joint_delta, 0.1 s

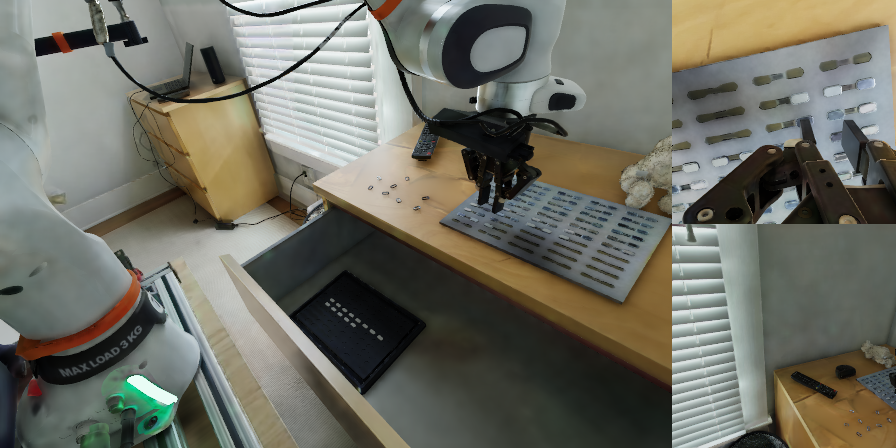R joints -8 28 -7 -114 6 141 -11, 591 -147 40, 0 1 -100, 14 99 1, 27. Camera 121 -403 407, 40 69 -60, 79 -60 -16

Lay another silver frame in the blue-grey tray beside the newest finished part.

R538448490434489517569501
